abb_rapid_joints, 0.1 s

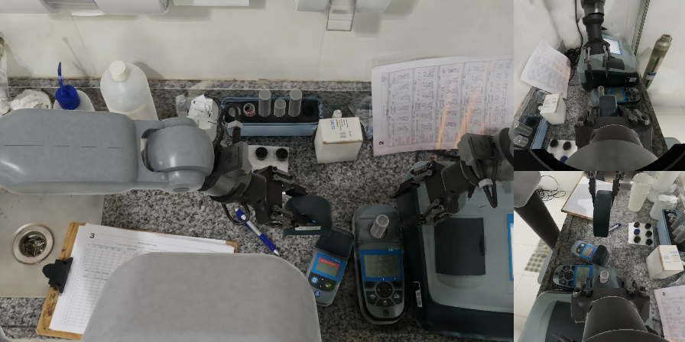R joints 93 28 -149 96 52 12 -67, 380 -320 141, -7 49 -87, 99 14 0, 54. L joints 125 65 -89 -112 -95 21 10, 354 -154 199, 1 -71 -71, -100 -2 1, 41. Camera -6 -72 1183, 40 1 -92, 2 -100 0
T_ROB_R: MoveAbsJ [93.1,27.7,-148.9,96.1,52.0,11.9,-66.7], vmax, fine, tool0;
T_ROB_R: g_MoveTo 53.8;
T_ROB_L: MoveAbsJ [125.2,65.4,-89.0,-112.3,-94.8,20.9,10.4], vmax, fine, tool0;
T_ROB_L: g_MoveTo 40.9;

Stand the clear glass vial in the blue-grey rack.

T_ROB_R: MoveAbsJ [92.9,27.4,-149.0,96.6,51.5,11.9,-65.6], vmax, fine, tool0;
T_ROB_R: g_MoveTo 46.1;
T_ROB_L: g_MoveTo 32.3;
